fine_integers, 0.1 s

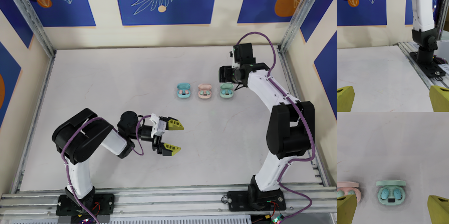R 470 -266 137, 60 -2 -80, -3 -100 1, 71. L 193 -36 138, -19 -98 -1, -98 19 1, 73. Camera -179 -1 959, 51 0 -86, -2 -100 -2
46953,-26610,13743,29626,-413,9944,7140,19292,-3620,13802,10788,-12888,10562,7262

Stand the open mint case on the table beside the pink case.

46863,-26423,15441,29567,-462,10360,7120,19308,-3630,13816,10779,-12890,10575,7296
